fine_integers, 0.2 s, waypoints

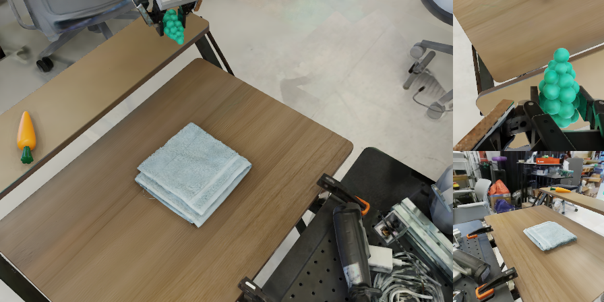R 754 -105 215, 15 -3 -99, 35 94 2, 43. Camera 211 359 780, 38 -44 -81, -76 -65 0
75362,-10523,21492,5377,29386,-47,4319

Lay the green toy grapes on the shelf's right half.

81809,-6835,18686,5293,29405,-170,316
